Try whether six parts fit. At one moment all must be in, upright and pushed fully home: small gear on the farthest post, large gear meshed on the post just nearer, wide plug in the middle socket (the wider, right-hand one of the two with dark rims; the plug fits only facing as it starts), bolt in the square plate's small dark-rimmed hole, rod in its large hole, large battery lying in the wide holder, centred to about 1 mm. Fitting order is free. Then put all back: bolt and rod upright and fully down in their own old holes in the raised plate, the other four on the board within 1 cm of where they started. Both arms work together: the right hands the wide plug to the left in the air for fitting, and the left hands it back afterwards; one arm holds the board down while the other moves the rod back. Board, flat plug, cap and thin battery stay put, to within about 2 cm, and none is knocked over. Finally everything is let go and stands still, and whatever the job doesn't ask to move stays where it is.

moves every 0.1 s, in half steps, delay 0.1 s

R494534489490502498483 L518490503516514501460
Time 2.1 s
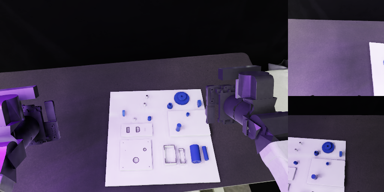C555 R556643338490566575599502511073 L430644324489566575599499515074

R486568475482504499483 L538478505532526502460
R479616458468506496491 L560502494534542502460
R474656442456508496509 L573530487526552501461
R475666437452510496500 L584558485518560501483
R478664439452512496500 L589572481512562502500
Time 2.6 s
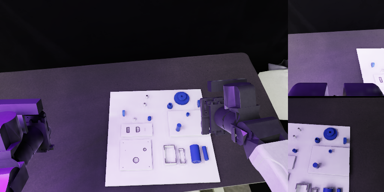C555 R553657332492576565599502510057 L438644322502552586600498498001

R481638446456514494500 L591572478514564502500
R482614450462512495500 L594566476516564503500
R485580461470512495500 L590560475518564501500
R491564462474510495500 L588558473518562501500
R497546471480508496500 L584564474514560500500
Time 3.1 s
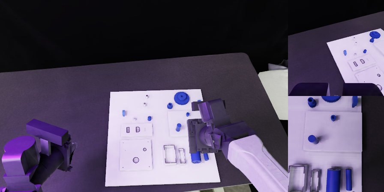C555 R548679323496589545600502505057 L454657317534546582593499463000

R503534474485506495500 L582570472510558500500
R506528477489504496500 L574564473510552500500
R506524477489502496500 L568560473510548500500
R506524477489502496500 L559554476510542500500
R506524479489502496500 L553552479510538500500
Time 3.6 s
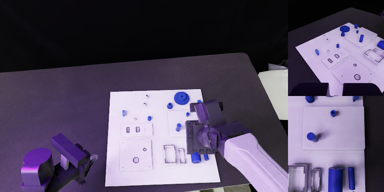C555 R547681323497590542600502502057 L467668312558540570577501436000

R506522479491502496500 L542554481508532501500
R505516485492500497500 L536558480506528501500
R504508491 L530560479502522500500
L527562476500520500500
L521566471494518501500
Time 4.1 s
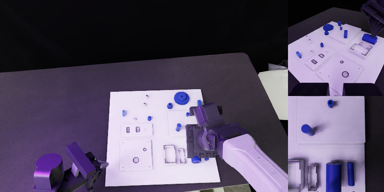C555 R548684320499592538600501501057 L474677309570538561565503424000

L518568467489516502500
L513552472492512501500
L510536477494510501500
L507524483496506501500
L504520487498506502500
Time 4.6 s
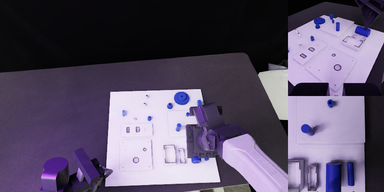C555 R548684320499592538600501501057 L477684307573540556561500420000

L505522485496504501500
L503522484496504501500
L503522484494504501500
L502516488
L501508494
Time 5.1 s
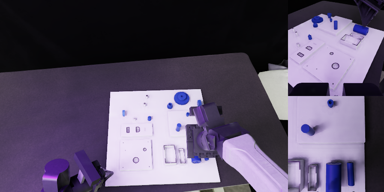C555 R548684320499592538600501501057 L477686305574540554559500419000

L501502496
hold
hold
R496508513 L501506504502500498500
R491516527504502501500 L502508511508498499500
R490520531 L501520508504498499500
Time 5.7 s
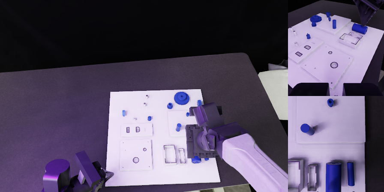C555 R548685320499593537600500501057 L477687305574540553558500419000

R490516535506504501500 L501524506502498498500
R491508529508504501500 L499518508
R492506523506504501500 L499510508502496498500
R492502523508504503500 L498502510
R492502521508502503500 L500500512
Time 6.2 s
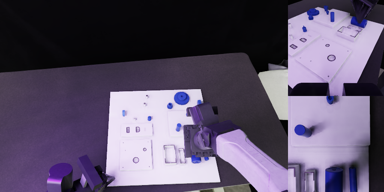C555 R547689322501594535600499501057 L478693303575541552558498418000

R492504521508502503500 L498504512
R493504519508502503500 L498506510
R495504515506502503500 L498506510
R496502513506502503500 L498504510
R496502509506502503500 L498504510
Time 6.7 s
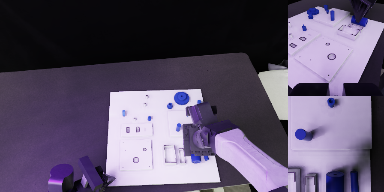C555 R547690323500593536600499501057 L478695304575541552558499418000

R496500509506502503500 L498504510
R497500508 L497506508
R497500506 L497512504498496500500
R497500504 L496512501496496499500
L496512499494496501500
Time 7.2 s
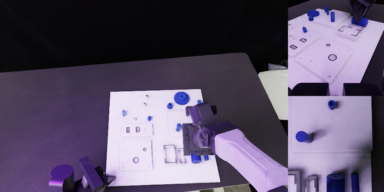C555 R547691324500593538600500501057 L478695305575539553557501418000

L494512497492496501500
L494512497492494501500
L494512497492494501500
L494512497492496501500
L494512497492496501500
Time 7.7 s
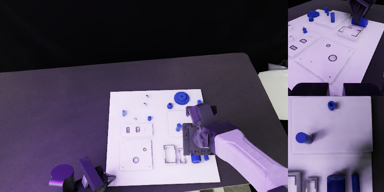C555 R546691325500592538600500500057 L478695305576538553557501418000

L494512497494496501500
L494512497493496503500
L495512495493496503500
L495510495493498503500
L495510495494498501500
L495510495494498501500
L497510493494498501500
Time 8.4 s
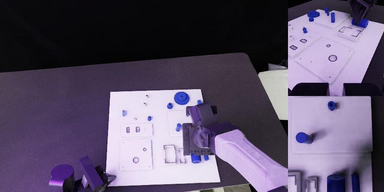C555 R546691325500592539600500500057 L478695305576538553557500418000

L497510493494498501500
L497510493494498501500
R500500500498500500460 L497510493494498501500
R500500500498500500460 L499510494494498501500
R500500500498500500460 L497510493
R502500500498500500473 L497510493
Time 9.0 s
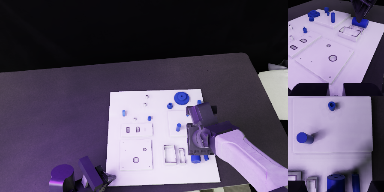C555 R546691325499592539600501500028 L478695305576538553558500418000

R502500500498500500473 L497510495
R502500500498500500473 L497510493
L497510493
L497510493
L499508494
L497510493
R498478510504500501490 L497510493
R498456520508502501490 L497510495
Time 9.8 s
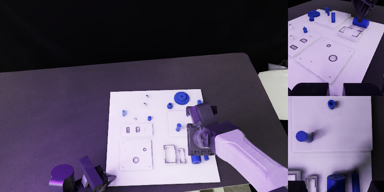C555 R547690324500593538600500500028 L478695305575538553558500418000

R486436520508500501490 L497510493
R477424514506500503490 L497510493
R443434502500498502490 L497508493
R410448490492498501490 L499510494
R400482480486500500490 L499508494
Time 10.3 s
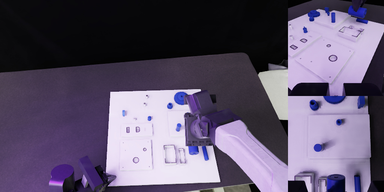C555 R541678328497591541600502502028 L478695305575538553558500418000

R415512477482504497490 L497510493
R450536475481508495490 L497510495
R469540478485508493490 L497510495
R484532489493508495490 L497510495
R490524498498506498490 L497508495
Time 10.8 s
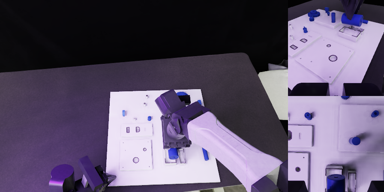C555 R525681324497595530600502505028 L478695305575538553558499418000

R497514504502506498490 L497510495
R501512506 L497510495
R501512506 L497510495
R501512506 L497510493
R499510506 L497508493
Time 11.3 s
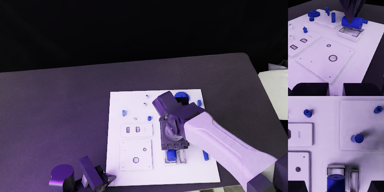C555 R524682324498596529600501503028 L478695305575538553558499418000

R501512504 L497510493
R499510504 L499510494
R500508502 L499510494
R500504500 L497510495
L497510495
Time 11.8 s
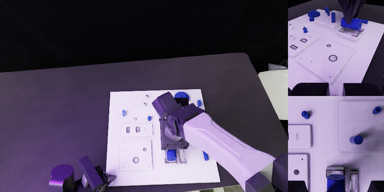C555 R525683325499595531600501502028 L478695305575538553558499418000

L497510495
L497508493
L497510495
L497510495
R498506500500496500490 L497510495
R496514499 L497508493
R496518501500494500490 L497508493
R497518504 L497510493
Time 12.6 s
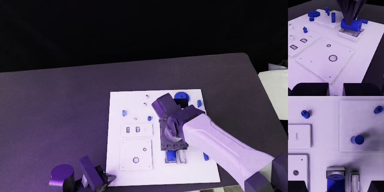C555 R524684324499595531600501502028 L478695305575538553558499418000

R501514508 L497510493
R502512511502496500490 L499510494
R503510509504498501490 L499510494
R505510509 L497510493
R503510505506498499490 L497510495
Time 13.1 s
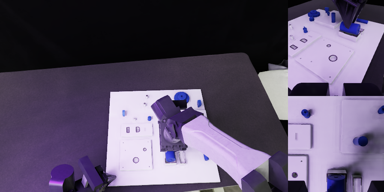C555 R524687325498595532600501503028 L478695305575538553558499418000

R501508504510498500490 L497510495
R502508502512498500490 L497510495
R498502502514498502490 L497508495
R500496502512500502490 L497510493
R500500502510500502490 L497510493
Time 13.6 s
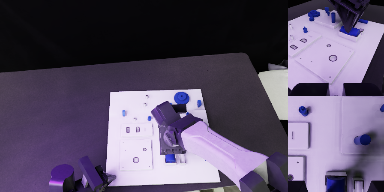C555 R524690325499593536600500504028 L478695305575538553558499418000

R500502502 L497510493
R500504502 L497510493
R502502502 L497510493
L497510493
L499510494
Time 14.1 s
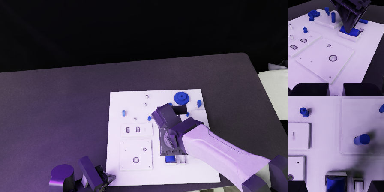C555 R524691324498592538600500504028 L478695305575538553558499418000

L499508494
L497508493
L497510495
L497510495
L497510493
L497508495
L497510495
L497510493
L497510493
L497508493
L497510493
L497510493
R500496500500500500529 L499510494
R500490500500500500529 L499508494
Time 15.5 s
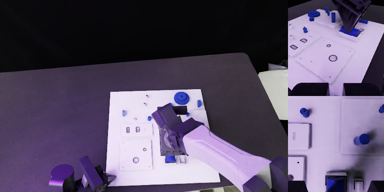C555 R524691325498592539600501504028 L478695305575538553558499419000

R500490500500500500528 L497510493
R500490498500500500508 L497510495
R501456496506498501500 L497508495
R499420494513498504500 L497510493
R498404510529498507500 L497510495
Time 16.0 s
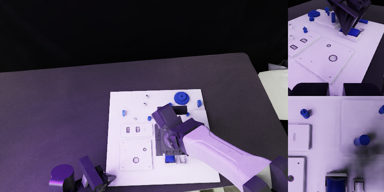C555 R524690325498592540600501503056 L478695305575538553558499419000

R495398526543498510500 L497510495
R514422549540496505500 L497510495
R533450565531492497500 L497510495
R560472594516488493472 L497508495
R583480616506484491472 L497508493
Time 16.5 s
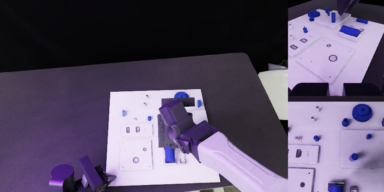C555 R526676332493581559600505506050 L478695305575538553558499419000

R581488626501480494484 L497510493
R565488627502472498505 L499510494
R537502598506470501500 L497510493
R517520574508472501500 L497510493
R505532540504478501500 L497510495
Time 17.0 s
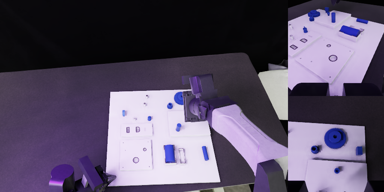C555 R545679355494580559600500510028 L478695305575538553558499419000

R500534520500482502500 L499510494
R499522508498488502500 L497508493
R498512502498492502500 L497510495
R496500501498494502500 L497510495
R494498501 L497510493
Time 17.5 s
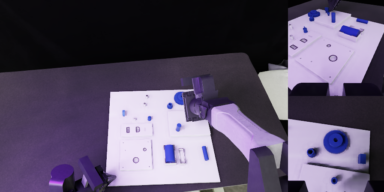C555 R546685358490580559598499517028 L478695305575538553558499419000

R496498499 L497508493
R496498499 L497510493
R496498499 L497510493
R498496500 L497510493
R500494500 L497508493
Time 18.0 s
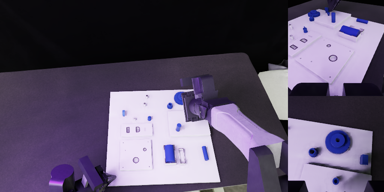C555 R545686358489580559598500519028 L478695305575538553558499419000

R502494500 L499510494
R502496500 L499510494
L497510493
L497508495
L497510495
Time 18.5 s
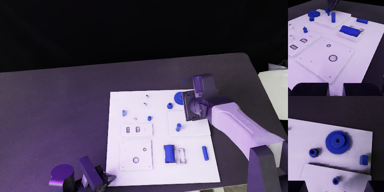C555 R545685358488581558598500519028 L478695305575538553558499419000

L497510493
L497510495
L497508495
R495506515502502500500 L497510493
R491512529504502501500 L497510493
R488522530 L497510493
R489528527502502500500 L497510493
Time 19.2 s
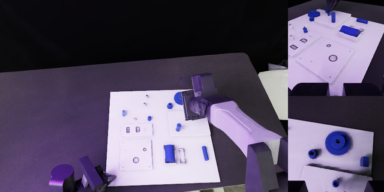C555 R545686360488581557598500519028 L478695305575538553558499419000

R492520521 L497510493
R492510521 L497508493
R493502519508502501500 L497510493
R492500521508502501500 L499510494
R493498519508502501500 L499508494
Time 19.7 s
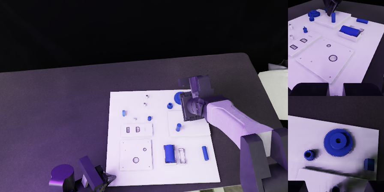C555 R544691361489582555598500519028 L478695305575538553558499419000

R493498515508502501500 L497510493
R496496513508502501500 L497510495
R494494513508502501500 L497510495
R496496511506502501500 L497508495
R496496509 L497508495
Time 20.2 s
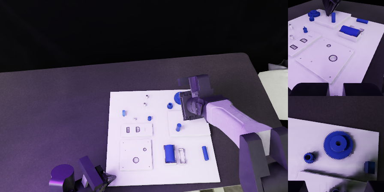C555 R544691362489582556598500519028 L478695305575538553558499419000

R495498507 L497510495
R497500504 L497508493
L497510493
L497510493
R501504496 L497508493
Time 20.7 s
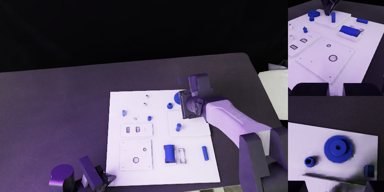C555 R544691364489580559598500519028 L478695305575538553558499419000

R501504496 L497510493
R501504494 L499510494
R501504494 L497510493
R501504496 L497510495
R501504496 L497510495
R501504496 L497510493
R501504496498500500473 L497510493
R501504496498500500473 L497510493
R501504496498500500485 L499508494
R501504496498500500491 L499508494
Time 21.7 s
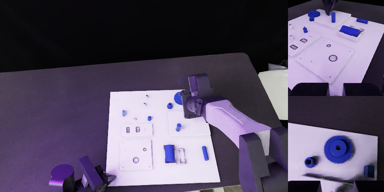C555 R544691364489580559598500518010 L478695305575538553558499419000

R501504496498500500491 L497510493
R501504496498500502491 L497510495
R501504496 L497510495
R501504496 L497510495
R501504496 L497508495
R501504496 L497510495
R501500496 L497510493
R500496498 L497510493
R500492498500500500491 L497508493
R500490500 L497510493
R500484500 L497510493
R500480500 L499510494
R500472500 L497510493
R500464502 L497508495
R502458502 L497510495
R502454502 L499510494
R502452502 L497510493
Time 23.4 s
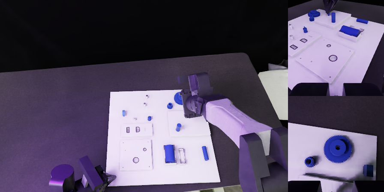C555 R544690364489581558598500518010 L478695305575538553558499419000

R502450502 L497508495
R502452502 L497510495
R499454504 L497510493
R499456504506498501491 L497508495
R499456504506498501491 L497510495
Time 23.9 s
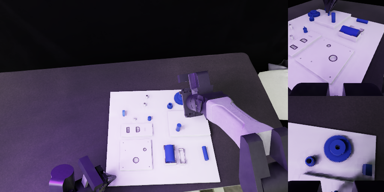C555 R544689364490582557598500518010 L478695305575538553558499419000

R499456504506500501491 L499510494
R499456504506498501491 L499510494
R499460504508500501491 L497508495
R499468508508500501491 L497510495
R498482512508500501491 L497508495
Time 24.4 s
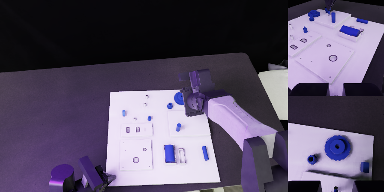C555 R544685363490582557598500518010 L478695305575538553558499419000

R498494512 L497510493
R498500510 L497510495
R499500508 L497510493
R499500508 L497510493
R499500508 L497510493
R499502508 L497510495
R499502504 L497510493
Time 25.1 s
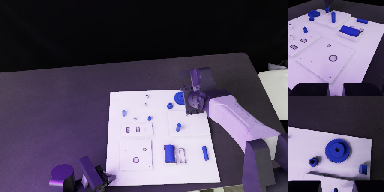C555 R544683364489580559598500518010 L478695305575538553558499419000

R500504502 L497510493
R500506500 L497510493
R500506498 L497510493
R501506496 L497510493
R503506496 L499510494
R489458496502496500491 L499510494
R477408494508492501491 L497510493
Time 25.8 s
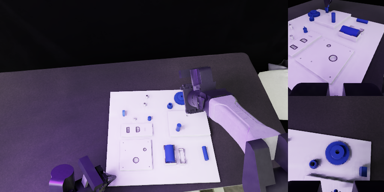C555 R544682364489579560598500518010 L478695305575538553558499419000

R444410460500480498491 L497510495
R414426424495470495491 L497510495
R390470389483460491491 L497510493
R386512374472458487491 L497510495
R393528373468458484491 L497510495
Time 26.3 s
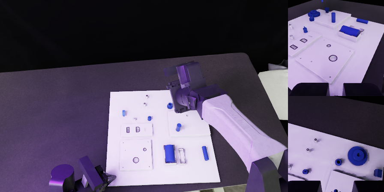C555 R528670357480578559594499534010 L478695305575538553558499419000

R400524375471460483491 L497508493
R412524389476464486491 L497508493
R420526404480468488491 L497510493
R444536437485478491491 L497510493
R462550461489486494491 L497510493
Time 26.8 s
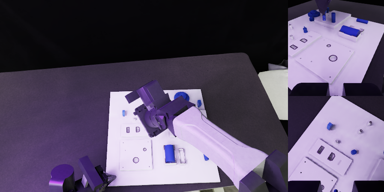C555 R506674336472587541581499558010 L478695305575538553558499419000

R478558476491492496491 L499510494
R485562479492494497491 L497510493
R492564478491496496491 L497508493
R490560476491496496491 L497510495
R491542480492496497491 L497510493
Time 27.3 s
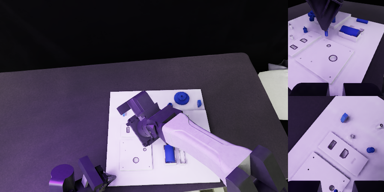C555 R502683332472589536578499562010 L478695305575538553558499419000

R492528486 L497510493
R495516491 L497508493
R497514491 L499510494
R498516489 L499510494
R498516489 L497510493
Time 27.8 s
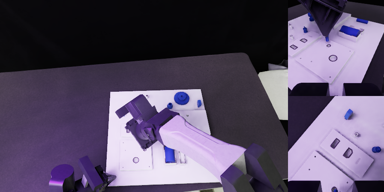C555 R502685331472589535578499563010 L478695305575538553558499419000

R500516490 L497510495
R502512490 L497510495
R501508494 L497510495
L497508495
L497510495
